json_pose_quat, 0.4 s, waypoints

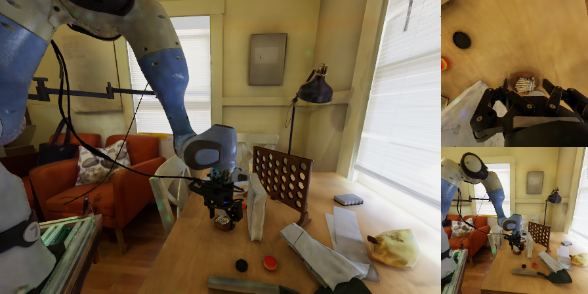R 509 36 11, -1 0 -100, -48 88 0, 88. Camera 305 -422 404, 38 90 -22, 92 -39 1
{"arm": {"position": [0.509, 0.036, 0.011], "rotation": [0.004, 0.249, -0.968, 0.000], "gripper": 0.088}}

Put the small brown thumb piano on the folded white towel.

{"arm": {"rotation": [0.004, 0.250, -0.968, 0.000], "gripper": 0.044}}
